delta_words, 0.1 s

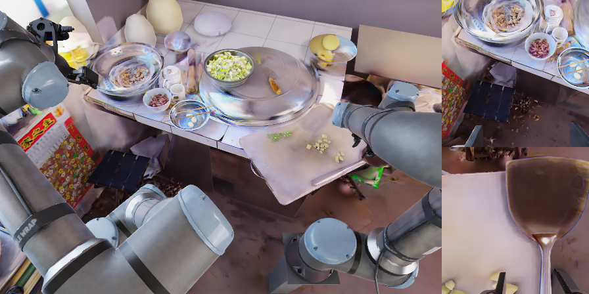R 538 860 577, 0 100 0, 39 0 -92, 52. L -405 505 564, 0 88 47, 100 0 1, 88. Camera 940, -1 82 57, 100 1 0

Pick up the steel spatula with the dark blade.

R right 15 down 4 near 27 tipaway 0 close 1
